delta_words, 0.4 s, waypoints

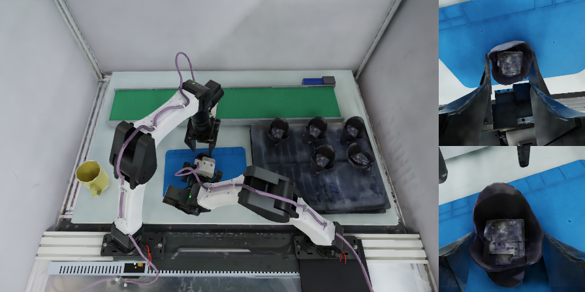R -76 924 438, 17 26 95, 96 16 -22, 78. L -73 835 473, 4 100 0, 99 -4 -16, 51. Camera 950, -2 86 50, 100 2 0

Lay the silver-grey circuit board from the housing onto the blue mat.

R right 2 up 6 tipleft 1 close 16 L right 0 open 1
